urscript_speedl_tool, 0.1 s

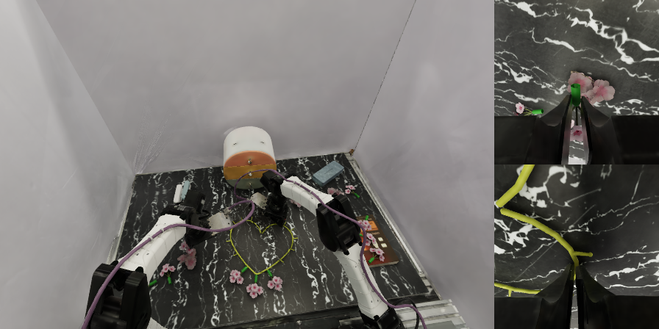R 110 876 507, -16 99 -6, 27 10 96, 5. L -195 788 389, 17 96 24, 36 16 -92, 9. Camera 892, -2 72 70, 100 3 0

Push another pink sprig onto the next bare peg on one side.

speedl(in_tool([0.000, 0.000, 0.000, 0.00, 0.00, 0.00]), a=5) # right
rq_move(255) # right
speedl(in_tool([0.191, 0.151, -0.004, 0.10, -0.33, 0.09]), a=5) # left
rq_move(255) # left
